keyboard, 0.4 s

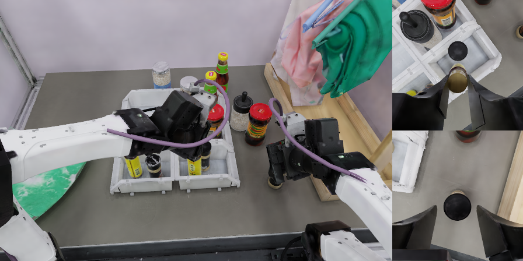R 234 671 437, -25 73 63, 93 0 36, 70. L -2 608 460, 40 69 60, 84 -1 -55, 28. Camera 765, 0 76 65, 100 0 0

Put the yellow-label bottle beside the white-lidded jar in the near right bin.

R> z2 L> r1 x28
